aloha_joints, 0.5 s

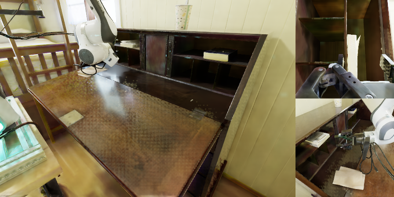R joints -2 21 3 -137 147 109 -79, 643 134 147, 85 52 -1, 2 0 100, 61. Camera 67 -669 284, 65 60 -47, 68 -73 0
[-0.032, 0.365, 0.046, -2.399, 2.569, 1.895, -1.371, 0.72]

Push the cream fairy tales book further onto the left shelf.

[-0.051, 0.264, 0.041, -2.525, 2.547, 1.850, -1.384, 0.71]
